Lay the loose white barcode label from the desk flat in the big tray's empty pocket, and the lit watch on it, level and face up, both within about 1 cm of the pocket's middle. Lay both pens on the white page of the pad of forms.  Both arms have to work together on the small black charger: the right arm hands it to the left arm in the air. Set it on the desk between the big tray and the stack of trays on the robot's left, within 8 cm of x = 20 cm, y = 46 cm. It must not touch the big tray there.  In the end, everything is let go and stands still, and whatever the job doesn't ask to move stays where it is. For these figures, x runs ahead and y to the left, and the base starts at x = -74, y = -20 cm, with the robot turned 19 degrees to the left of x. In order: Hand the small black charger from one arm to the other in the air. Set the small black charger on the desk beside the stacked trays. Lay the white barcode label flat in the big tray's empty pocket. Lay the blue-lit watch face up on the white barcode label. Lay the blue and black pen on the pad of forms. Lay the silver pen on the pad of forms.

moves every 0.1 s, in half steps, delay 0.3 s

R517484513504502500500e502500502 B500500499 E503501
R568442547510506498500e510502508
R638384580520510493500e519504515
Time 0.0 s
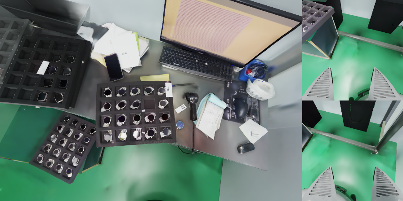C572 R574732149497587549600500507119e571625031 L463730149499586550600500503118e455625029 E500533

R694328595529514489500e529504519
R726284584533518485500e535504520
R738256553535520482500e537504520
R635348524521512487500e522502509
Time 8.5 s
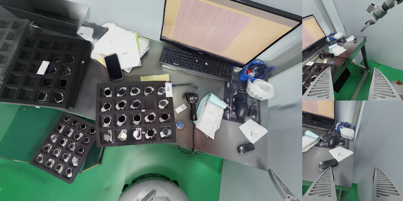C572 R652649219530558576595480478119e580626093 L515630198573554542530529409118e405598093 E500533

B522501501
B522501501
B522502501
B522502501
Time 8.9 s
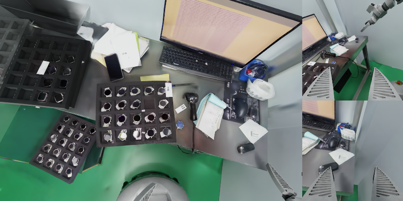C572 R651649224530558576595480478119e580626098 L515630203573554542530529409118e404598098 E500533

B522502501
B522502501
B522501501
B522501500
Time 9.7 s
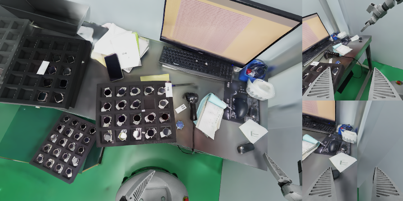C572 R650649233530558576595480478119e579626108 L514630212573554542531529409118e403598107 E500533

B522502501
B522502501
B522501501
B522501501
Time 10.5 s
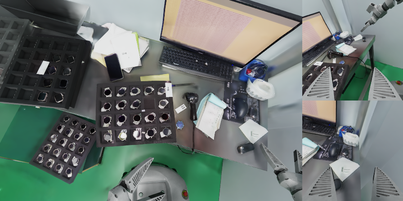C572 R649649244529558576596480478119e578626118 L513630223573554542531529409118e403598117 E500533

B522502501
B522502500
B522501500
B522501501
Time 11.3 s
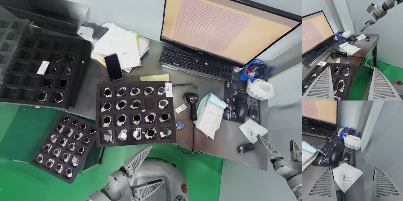C572 R648649254529558576596480479119e578626128 L512630233573554542531529409118e402598127 E500533

B522502501
B522501501
B522501501
B522501501
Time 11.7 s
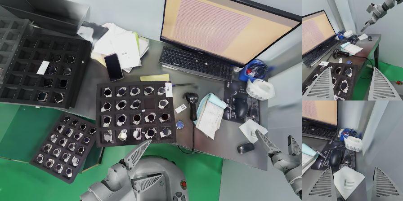C572 R647649259529558576596480479119e577626133 L511630238573554542531529409118e401598131 E500533

B522502501
B522502501
B522502501
B522502501
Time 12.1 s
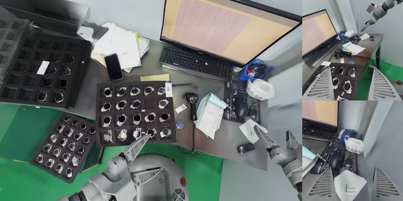C572 R647649265529558576596480479119e577626139 L511630243573554542531529409118e401598137 E500533

B522502501
B522501501
B522501501
B522501501
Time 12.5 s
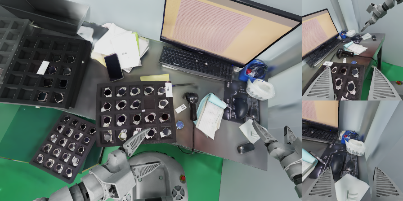C572 R646649269529558576596480479119e576626143 L510630247573554542531529410118e400598141 E500533

B522502501
B522502501
B522502501
B522502501
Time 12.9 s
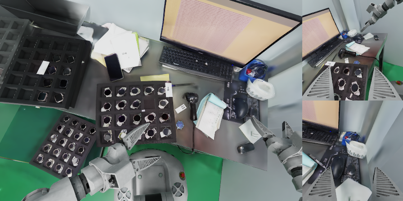C572 R645649275529558576596480479119e576626148 L509630252573554542531529410118e400598146 E500533

B522501500
B522501500
B522501501
B522502501
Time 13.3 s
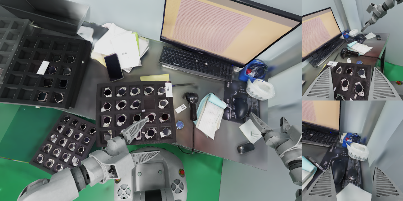C572 R645649280529558576596480479119e575626154 L509630258573554543531529410118e399598151 E500533

B522502501
B522502501
B517502501
B513501501
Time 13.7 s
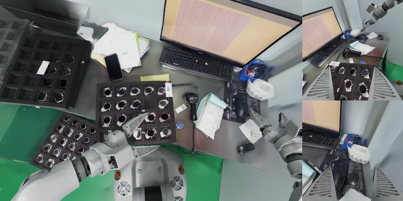C572 R644649285529558576596480479119e575626159 L508630263573554543531529410118e399598156 E500533

B508501500
hold
hold
hold
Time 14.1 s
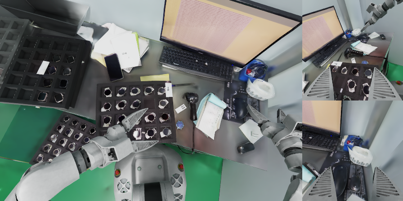C572 R644649289529558576596480479119e575626162 L508630266573554543532529410118e399598159 E500533

hold
E414599
E414599
E458555
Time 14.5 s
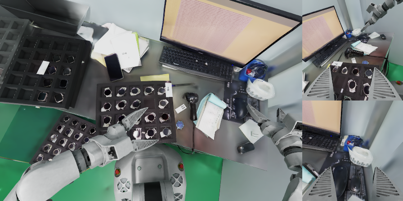C572 R644649289529558576596480479119e575626163 L508630267573554543532529410118e399598160 E498535

E494512
hold
hold
R506510497499504504460
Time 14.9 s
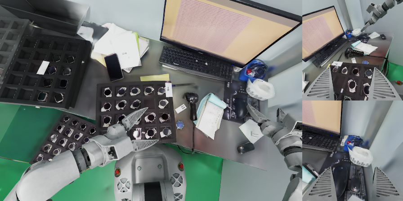C572 R644649289529558576596480479119e574626163 L508630267573554543532529410118e399598160 E484552

R509520492497506509460
R512526488498508513460
R508528486498508514475
R505522491498506511484
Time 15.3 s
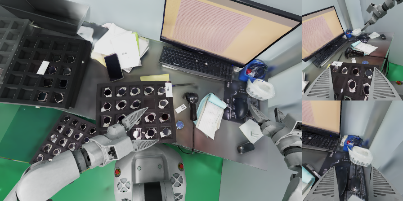C572 R645649289529559576596481478087e574626164 L508630267573554543532529410118e399598160 E484552

R503522493498506511500
R505522491498508511500e486500523
R505522491498508511500e484500525
R505520493498506511500
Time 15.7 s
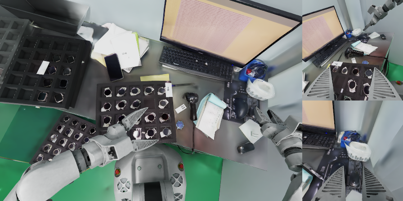C572 R647654287529561573596488473050e573626166 L508630267573554543532529410118e399598160 E484552

R507518493497506509500
R505516493497504509500
R503514493499504506500
R502512498e486500513
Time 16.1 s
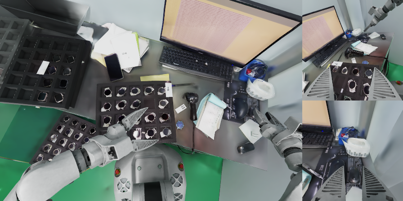C572 R648658285528565571595494468050e571626170 L508630267573554543532529410118e399598160 E484552

R500514498499502504500
R498512500
R502512498
R502512498
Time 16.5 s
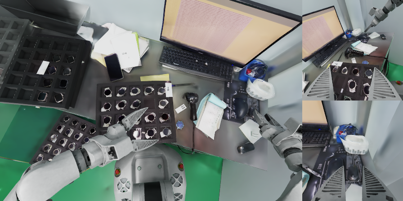C572 R649660284527566570594496467050e570626171 L508630267573554543532529410118e399598160 E484552

R502510498e486498511
R502510498500502502500e484498513
R498508502
R500506500
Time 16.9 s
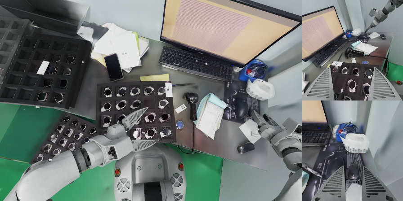C572 R650662283527566570594497466050e569626173 L508630267573554543532529410118e399598160 E484552

R500506500
R500506500
R500508500498500502500
R500508500e490498514
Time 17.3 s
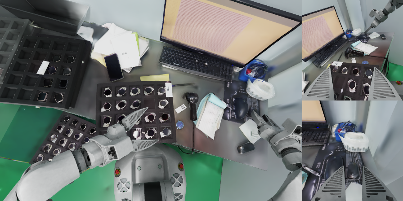C572 R650663284527566570594498466050e567626174 L508630267573554543532529410118e399598160 E484552

R500506500e486498515
R496504503
R500506500
R502508498500502502500
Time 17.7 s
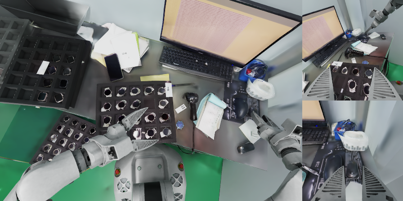C572 R650665283526567569594499466050e566626175 L508630267573554543532529410118e399598160 E484552

R502506498
R500504500
hold
hold
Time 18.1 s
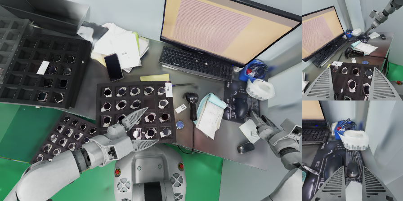C572 R650666283526567569594500465050e565626176 L508630267573554543532529410118e399598160 E484552

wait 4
R500512500 L500500500500500502495
R498520502 L500500500500500502495
R496524501 L500500500500500500490
R498516500 L500500502500500500490
R498514500 L500500502500500500490
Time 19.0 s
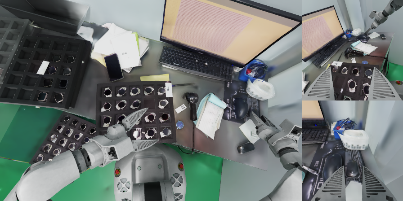C572 R650668283526567569594499465050e564626176 L508630267573554542531529410114e399598160 E484552

R500514500 L498500500500500500490
R500510500 L498500500500500500490
R500506500 L500500500500500500490
R498506500 L500500500500500500490
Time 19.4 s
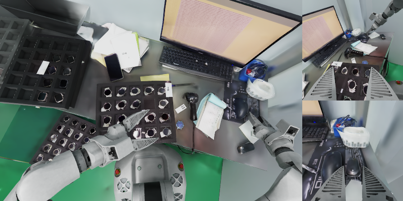C572 R650671283526567569594500465050e563626176 L508630267573554542531529410099e399598160 E484552

R498504500500500500495 L500500500500500500490
R500502500500500500495 L500500500500500500490
R500500500500500500490 L500500500500500500490
R500500500500500500490 L500500500500500500494
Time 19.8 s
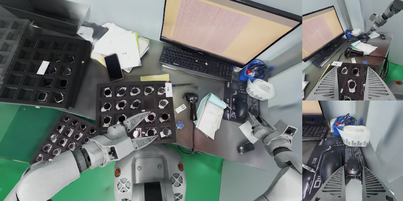C572 R650672284526567569594500465048e562626176 L508630267573554542531529410081e399598160 E484552

R500500500500500500490
R500500500500500500490
R500500500500500500495
R500500500500500500495
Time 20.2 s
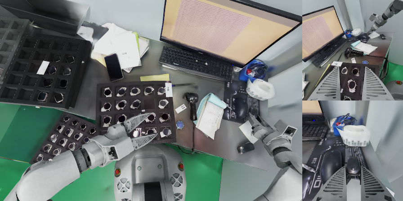C572 R650672283526567569594500465041e562626176 L508630267573554542531529410071e399598160 E484552

R500494500500500500495
R500490500500500500505
R500488500
R498488500
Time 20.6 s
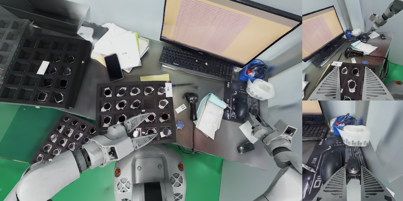C572 R650672283526567569594500465041e562626176 L508630267573554542531529410071e399598160 E484552

R498488500
R500490500
R500492500
R500492500
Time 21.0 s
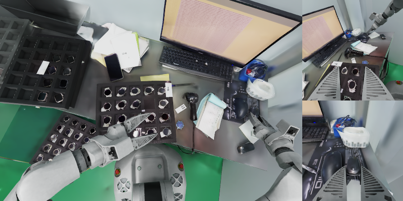C572 R650670283526567569594500465041e563626176 L508630267573554542531529410071e399598160 E484552

R498492500
R498494500
R500494500
R500494500
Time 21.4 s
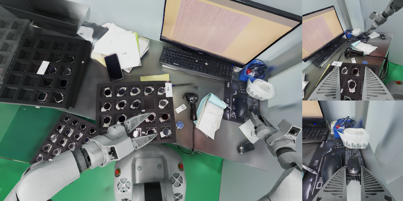C572 R650668283526567569594500465041e564626176 L508630267573554542531529410071e399598160 E484552

R500494500
R498494500
R500494500
R500494500
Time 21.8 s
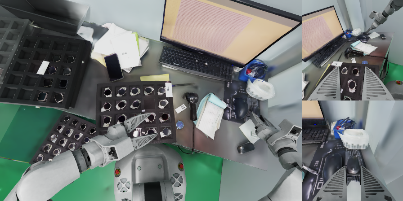C572 R650667283526567569594500465041e564626176 L508630267573554542531529410071e399598160 E484552

R500494500
R498494500
R498494500
R500496500e494498509
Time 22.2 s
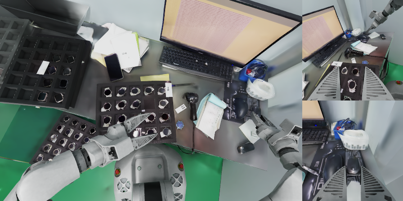C572 R650666283526567569594500465041e565626176 L508630267573554542531529410071e399598160 E484552

Re494498509
hold
hold
hold
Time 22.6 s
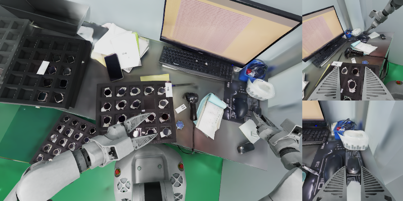C572 R650665284526567569594500465041e564626177 L508630267573554542531529410071e399598160 E484552

R495488509502496498500e508500499
R482458538505484493500e528502497
R452420571510466488500e555504492
R422396587511450482500e578502484
R387392585510438478500e596496481
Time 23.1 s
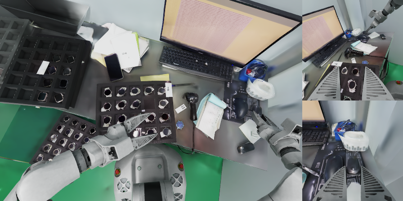C572 R649663285525566571594499467041e566626177 L508630267573554542531529410071e399598160 E484552

R351406567506428477500e608488479
R329434532498424476500e612478478
R323468497492426475500e608470481
R334498466488432478500e598464483
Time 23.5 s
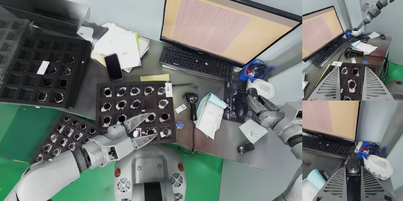C572 R628643303503558581599490504041e581625175 L508630267573554542531529410071e399598160 E484552

R360520445485440482500e583464487
R398528441483454487500e564468493
R441522455488472490500e540478497
R478512479495488495500e518490497
